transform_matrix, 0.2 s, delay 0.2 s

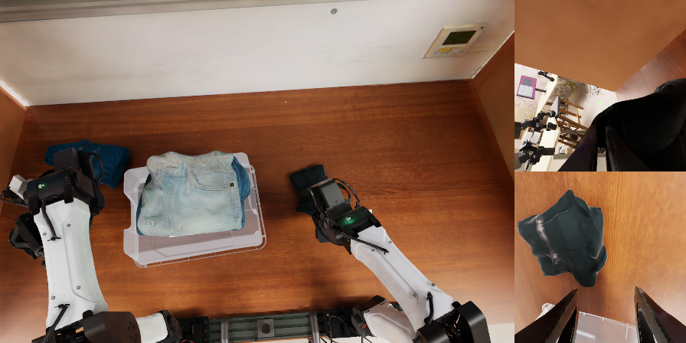R 260 -170 106, 32 -1 -95, -95 -2 -32, 47. L 202 480 332, -29 88 -37, 58 -14 -80, 9. Camera 59 13 955, 38 -1 -92, -6 -100 -1
right matrix: 0.020 -0.946 0.323 0.260 -1.000 -0.025 -0.009 -0.170 0.016 -0.322 -0.947 0.106; gripper: 0.047
left matrix: 0.761 0.580 -0.290 0.202 0.446 -0.143 0.884 0.480 0.471 -0.802 -0.367 0.332; gripper: 0.009

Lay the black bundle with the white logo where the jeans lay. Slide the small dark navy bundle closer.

right matrix: 0.013 -0.931 0.365 0.264 -1.000 -0.012 0.003 -0.167 0.002 -0.365 -0.931 0.123; gripper: 0.048
left matrix: 0.610 0.615 -0.500 0.156 0.624 0.015 0.781 0.511 0.488 -0.788 -0.375 0.285; gripper: 0.000
